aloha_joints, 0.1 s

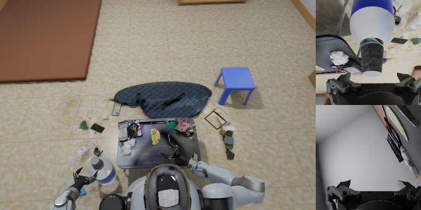R joints -48 40 -42 86 144 -32 -42, 391 -26 386, 49 85 17, -36 38 -85, 101. L joints 149 -54 -82 -121 130 -5 -26, 262 445 429, 80 -19 -57, 23 97 0, 101. Camera -91 25 1667, 55 -2 -84, -5 -100 -1
[2.596, -0.934, -1.433, -2.104, 2.264, -0.092, -0.461, 0.99, -0.846, 0.695, -0.732, 1.497, 2.508, -0.565, -0.739, 0.99]

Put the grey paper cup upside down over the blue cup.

[2.613, -0.950, -1.449, -2.109, 2.263, -0.087, -0.473, 1.00, -0.846, 0.695, -0.732, 1.497, 2.508, -0.565, -0.739, 1.00]
